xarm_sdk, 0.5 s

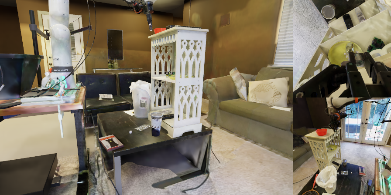R 610 14 770, 10 -16 -98, 45 89 -10, 16. Camera 184 -1166 517, 31 93 -21, 95 -32 0
arm.set_servo_cartesian([610.5, 13.9, 770.3, -174.2, 9.5, 154.2])
arm.set_gripper_position(159)

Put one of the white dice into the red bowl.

arm.set_servo_cartesian([677.3, 61.4, 830.7, -178.3, 17.7, 146.6])
arm.set_gripper_position(3)
